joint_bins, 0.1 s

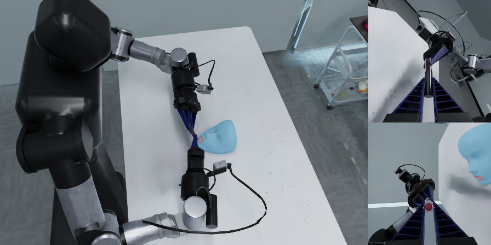R joints -15 -37 8 -89 -123 68 -93, 363 -78 213, 27 96 -7, 2 -8 -100, 17. L joints -31 38 -29 -89 120 58 129, 352 -31 211, 2 -99 -16, -70 -13 71, 18. Camera 230 -629 1144, 9 55 -83, 99 -16 0

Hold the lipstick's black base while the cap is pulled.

128 128 128 128 128 128 128 0 127 127 128 131 129 130 129 66
